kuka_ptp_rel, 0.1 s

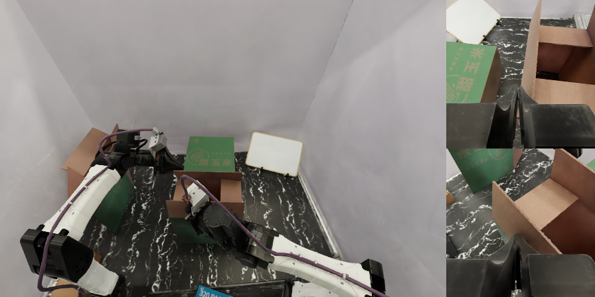R joints 68 71 67 -13 17 4, 193 49 311, 62 73 -28, 77 -64 3, 0. L joints -8 93 94 -39 70 35, 352 103 336, 14 -97 -22, -99 -14 0, 0. Camera -78 -56 867, 71 0 -71, 2 -100 1

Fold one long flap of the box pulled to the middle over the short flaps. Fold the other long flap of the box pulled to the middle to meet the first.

R: PTP_REL {A1 -1.58, A2 1.69, A3 1.49, A4 -1.50, A5 -1.51, A6 -0.06}
L: PTP_REL {A1 -0.53, A2 -1.29, A3 -1.14, A4 -0.64, A5 -1.25, A6 0.10}
